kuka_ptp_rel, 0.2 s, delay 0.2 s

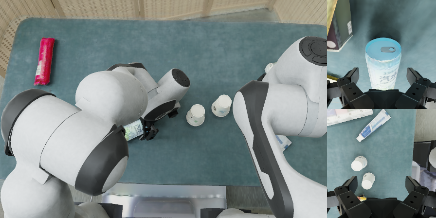R joints -1 -41 -1 -153 0 112 44, 329 -257 327, 0 1 -100, -100 1 0, 85. L joints -29 18 -1 -139 20 128 -30, 342 106 42, -24 45 -86, -88 -48 0, 85. Camera 51 -1 1100, 33 1 -94, 5 -100 1

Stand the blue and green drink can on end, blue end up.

L: PTP_REL {A1 0.03, A2 0.16, A3 0.09, A4 -0.19, A5 0.15, A6 0.36, A7 -0.09}
L: GRIP(85.0)
